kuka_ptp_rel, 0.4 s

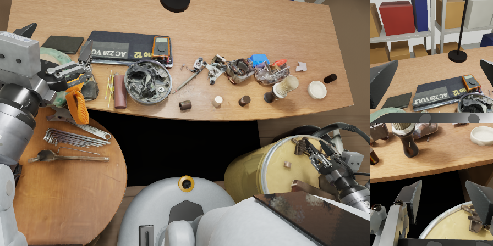R joints -131 78 55 129 28 -6 -11, 243 -353 98, 85 -1 -53, -6 -100 -7, 56. L joints 97 -63 -71 -136 -39 32 23, 416 330 324, 94 -26 -23, -26 -96 1, 98. Camera 149 201 705, 25 -21 -95, -5 -98 20

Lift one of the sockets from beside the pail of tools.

R: PTP_REL {A1 -0.27, A2 -0.82, A3 -5.40, A4 2.71, A5 5.27, A6 -11.40, A7 14.98}
R: GRIP(55.2)
